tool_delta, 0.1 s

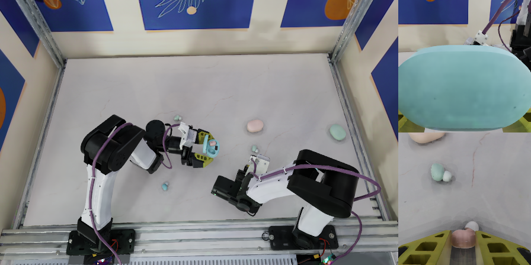R 179 945 404, 33 55 77, 92 -1 -39, 20. L 27 851 432, 99 0 -17, -17 -2 -99, 57. Camera 959, -1 86 51, 100 2 0

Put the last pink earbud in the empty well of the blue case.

R525499483501497500497 L500500500500500500490
